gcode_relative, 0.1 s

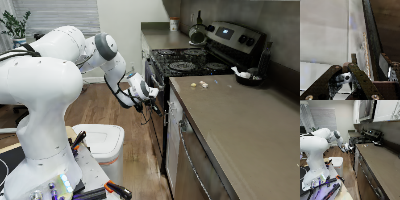R 695 311 -237, 48 -19 -86, 34 94 -1, 41. Camera -30 -498 445, 55 69 -47, 78 -62 0

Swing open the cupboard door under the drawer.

G91 G1 X8.6 Y-3.0 Z-5.6 A0.0 B0.1 C0.1 S41.2
